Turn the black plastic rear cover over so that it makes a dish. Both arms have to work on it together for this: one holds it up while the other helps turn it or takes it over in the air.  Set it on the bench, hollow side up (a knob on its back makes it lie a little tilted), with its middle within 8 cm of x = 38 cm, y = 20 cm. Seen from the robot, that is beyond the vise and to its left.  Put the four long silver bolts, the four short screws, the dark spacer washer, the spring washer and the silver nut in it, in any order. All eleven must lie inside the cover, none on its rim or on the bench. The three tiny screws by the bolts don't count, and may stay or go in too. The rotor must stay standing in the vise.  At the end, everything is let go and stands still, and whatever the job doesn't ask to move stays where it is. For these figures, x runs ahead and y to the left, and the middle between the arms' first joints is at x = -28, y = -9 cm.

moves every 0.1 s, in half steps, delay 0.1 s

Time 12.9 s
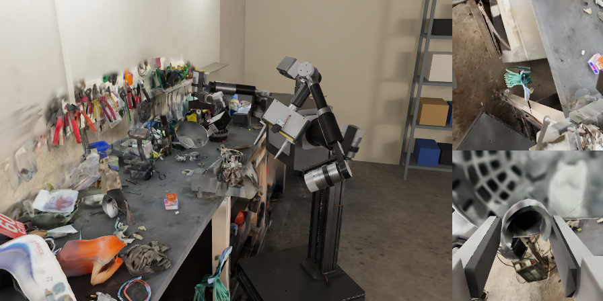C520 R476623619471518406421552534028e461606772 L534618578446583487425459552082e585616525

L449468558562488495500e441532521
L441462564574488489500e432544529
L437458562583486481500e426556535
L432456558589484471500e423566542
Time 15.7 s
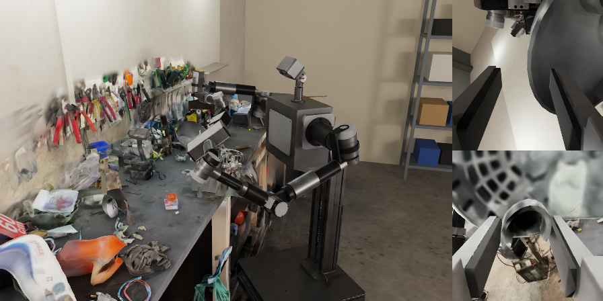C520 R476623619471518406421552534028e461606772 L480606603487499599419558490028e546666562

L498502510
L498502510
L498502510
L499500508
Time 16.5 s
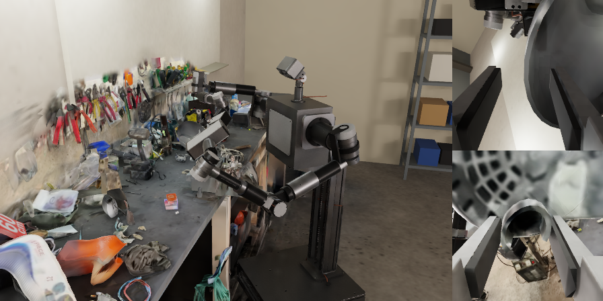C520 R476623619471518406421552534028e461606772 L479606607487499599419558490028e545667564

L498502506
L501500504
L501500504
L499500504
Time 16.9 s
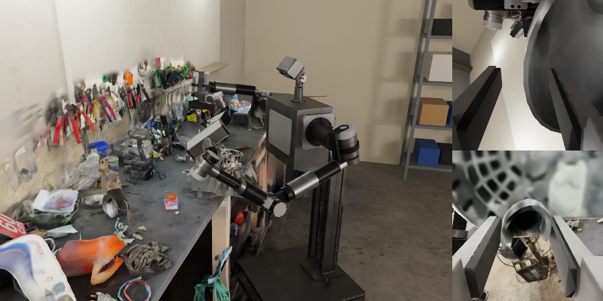C520 R476623619471518406421552534028e461606772 L479606608487499599419558490028e545668565

L498502506
L500500506
L501500504
L499500504
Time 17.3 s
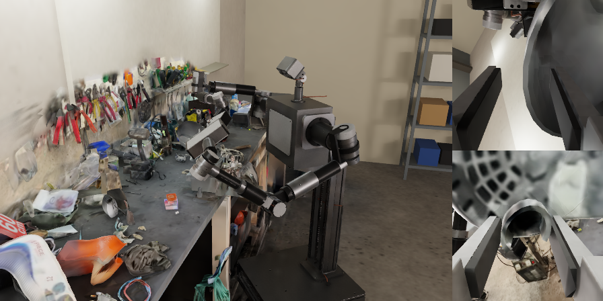C520 R476623619471518406421552534028e461606772 L479606609487499599419558490028e545668565

L499500504
L501502504
hold
hold
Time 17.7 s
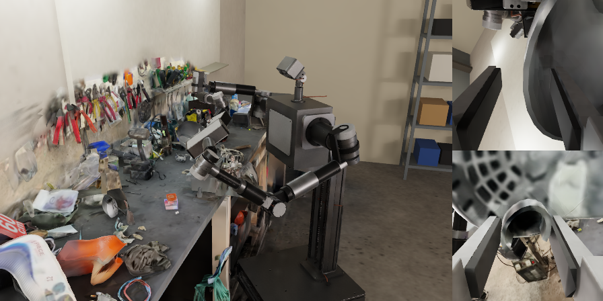C520 R476623619471518406421552534028e461606772 L479606610487499599419558490028e545668565

hold
hold
L500500500502498501473
L500500500502498501473
hold
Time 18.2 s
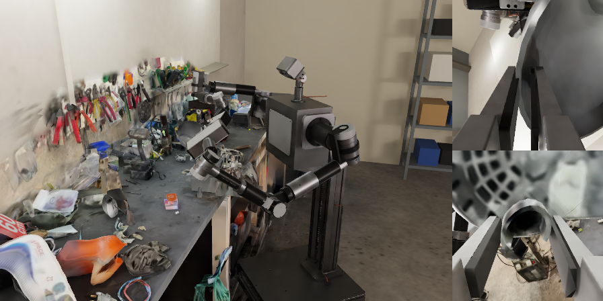C520 R476623619472518406421551533028e461606772 L479607610487499599420558490005e545669566

hold
hold
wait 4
R499500502500500500517
R500498500500500500517
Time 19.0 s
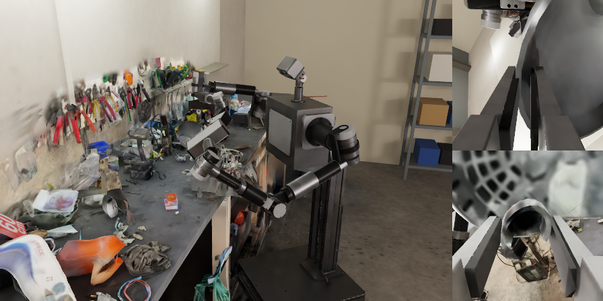C520 R476623619472518406421552533033e461606772 L479607610486499599419558490005e545669566

R500500500502500501507
hold
hold
hold
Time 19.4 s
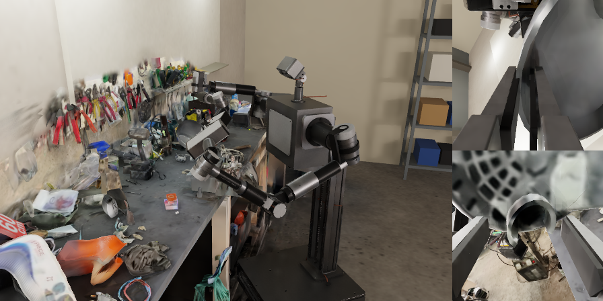C520 R476623619472518406422552534044e461605773 L479607610486499599419558490005e545669566

R505488517
R509474535
R518452562
R523440583
R512458553
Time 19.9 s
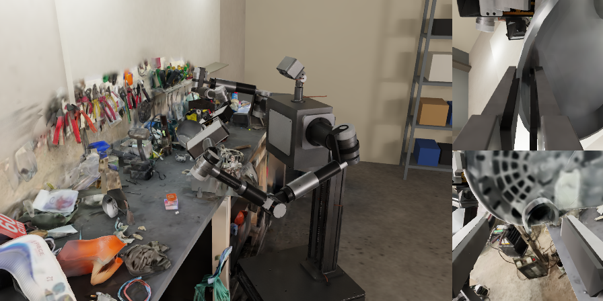C520 R480617629472519406421552534044e461601778 L479607610486499599419558490005e545669566

R501486515
hold
hold
R492510505503502499500e500500506
R465534521510508497500e499492519
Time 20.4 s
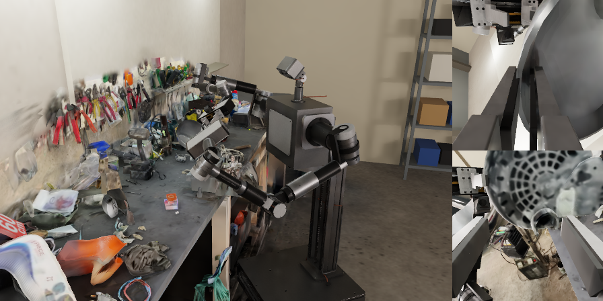C520 R480612633472518406421551534044e461597785 L479607610486499599419558490005e545669566

R430568547520516497500e502482537
R395596577530524494500e504472553
R370614612537532492500e510464567
R354624651542540490500e514458579
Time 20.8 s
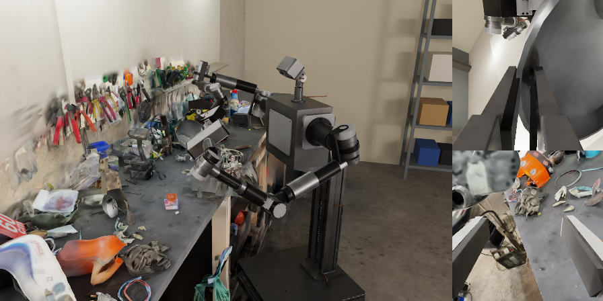C520 R464630645461535415429547553044e462593792 L479607610486499599419558490005e545669566

R351626688544546484500e521456589
R358622721544550478500e526456597
R376612747544552473500e533460602
R404602763541554470500e539464604
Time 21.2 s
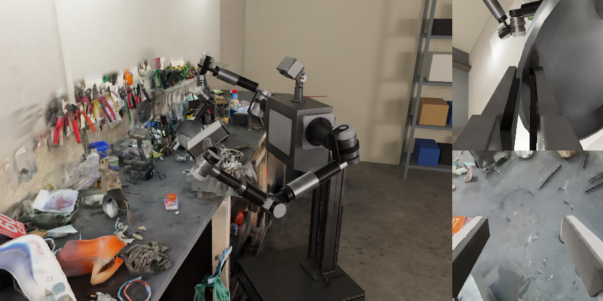C520 R435657687445566449459532585044e466584811 L479607610486499599419558490005e545669566

R438588765535554468500e544468601
R471574755530550464500e547474598
R498560733522548463500e549480592
R520550703515544465500e547486581
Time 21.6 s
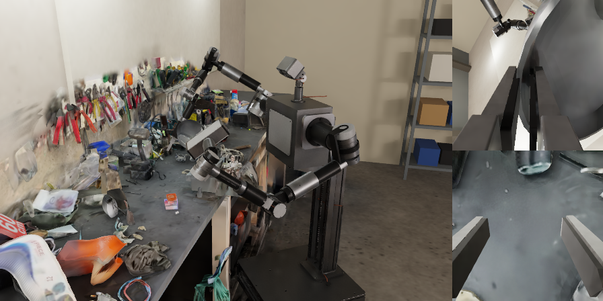C520 R424676741453588489500513599044e475578831 L479607610486499599419558490005e545669566

R535538668512538468500e543492569
R538528629508530473500e535496555
R532518588503522480500e526498539
R518510549500512487500e517500523
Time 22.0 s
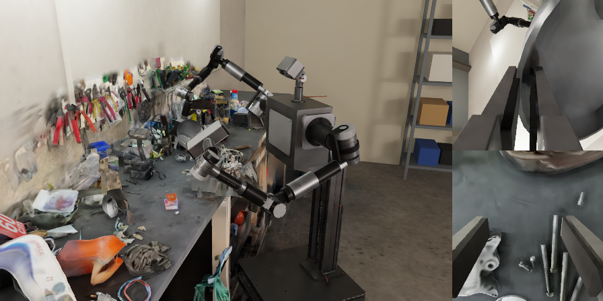C520 R431684773473596506527502596044e483576844 L479607610486499599419558490005e545669566

R506504519499504496500e505500508
R501500504
hold
hold
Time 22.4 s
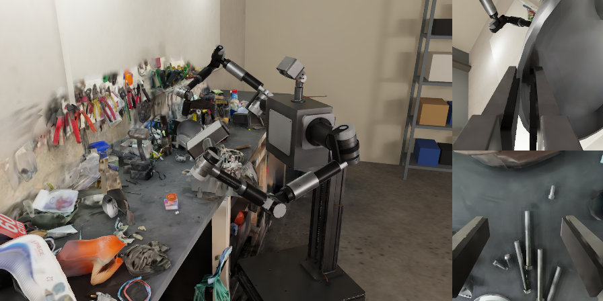C520 R433684778477597507530501595044e485576847 L479607610486499599419558490005e545669565

hold
L497504503495500502497e499496496
L493516512484496509497e502490488
L488536521469490516497e510488478
L482556525452488525497e514482467
L478576524439490533497e519474460
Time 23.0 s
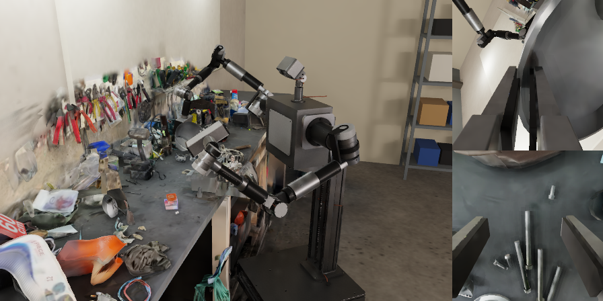C520 R433684778477597507530501595044e485576847 L477612614482514597415548477005e546667562

L475596516429492538497e523470455
L475612504421498542497e529468451
L477626487412506543497e531466450
L481634470409512539497e533464450
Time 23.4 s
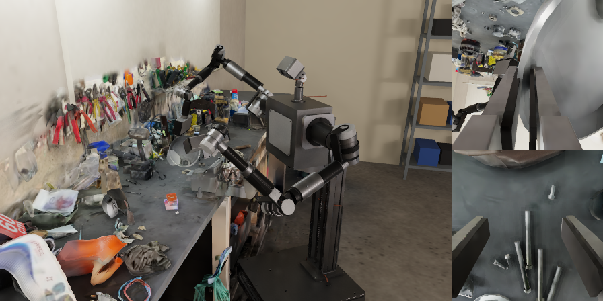C520 R433684778477597507530501595044e485576847 L471634616468555577408502460004e551661553

L489636454409520535497e535464451
L497634439409528529497e536464454
L504626429411534521497e534466459
L512616426418536515497e535470464
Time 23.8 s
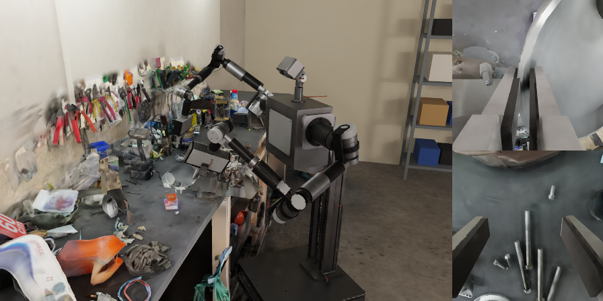C520 R433684778477597507530501595044e485576847 L469662606459584535409460491004e559654544

L516602427428536510497e533474467
L519586435438534505497e529478472
L522568446451528501497e525482479
L519548460465522498497e516486487
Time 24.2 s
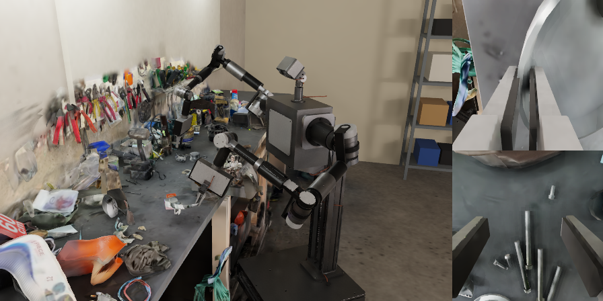C520 R433684778477597507530501595044e485576847 L472682592457590501415460535004e565649537

L511528476479512499497e509492493
L503510491492504499497e503496497
hold
hold
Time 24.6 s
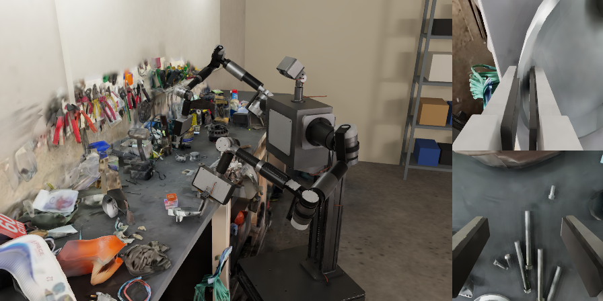C520 R433684778477597507530501595044e485576847 L474687588458590492419466547004e567647536

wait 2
L500502500
L500504500
L500504500
L500504500
L500506500
L500506500
L500506500
L500504500
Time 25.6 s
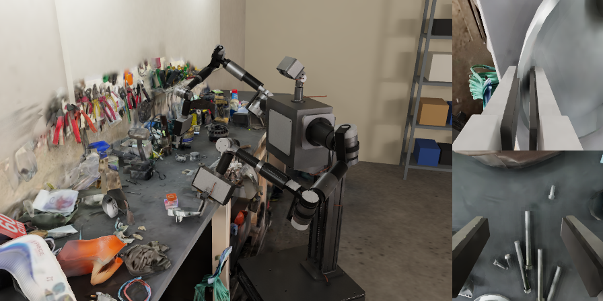C520 R433684778477597507530501595044e485576847 L474688588457590492419466547005e567648536

L500504500
L500504500
L500506500
L500506500
